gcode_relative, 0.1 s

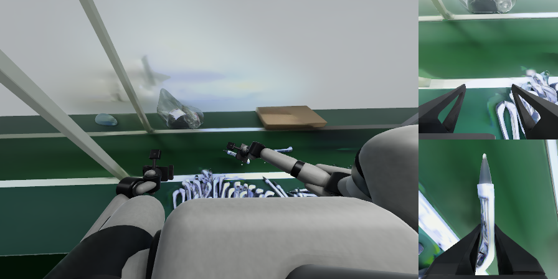R 522 -136 74, 39 15 -91, 85 -44 29, 25. L 381 293 165, 70 1 -71, 1 -100 -1, 89. Base. Camera 65 58 701, 70 0 -71, -1 -100 -1

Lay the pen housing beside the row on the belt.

T1 G91 G1 X11.3 Y8.1 Z0.4 A-1.1 B-0.5 C4.0 S20.3
